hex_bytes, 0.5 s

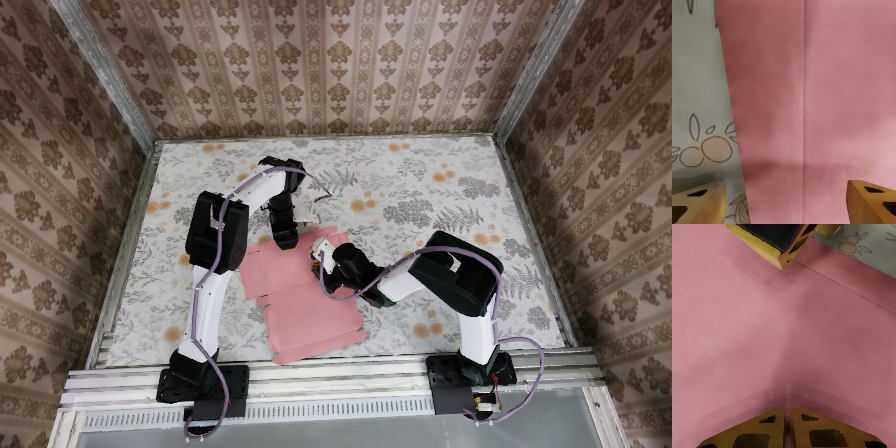R -39 920 425, -66 58 48, 59 1 81, 0. L -128 917 506, 1 98 -20, 26 -20 -95, 48. Camera 935, 1 86 52, 100 -1 0

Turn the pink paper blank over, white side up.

7C27FD81C7FA8077F6FFF8008008008008008007D4
